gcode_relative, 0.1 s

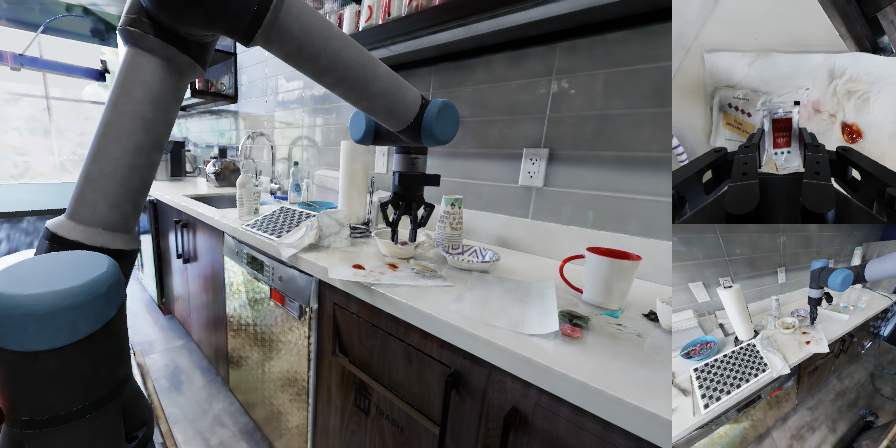R 636 49 92, 0 1 -100, -82 58 0, 31. Camera 18 -437 287, 62 75 -22, 77 -63 4

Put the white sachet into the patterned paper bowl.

G91 G1 X10.8 Y-2.9 Z0.6 A0.0 B0.0 C0.0 S0.0
